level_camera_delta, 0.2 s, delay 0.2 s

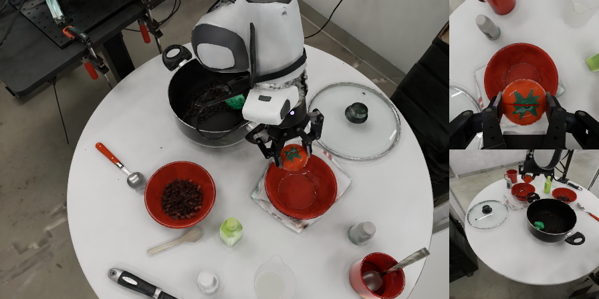R 137 616 299, 24 92 -30, -93 14 -33, 55. Camera 774, -1 89 46, 100 1 0

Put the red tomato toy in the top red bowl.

R537553466501499495460
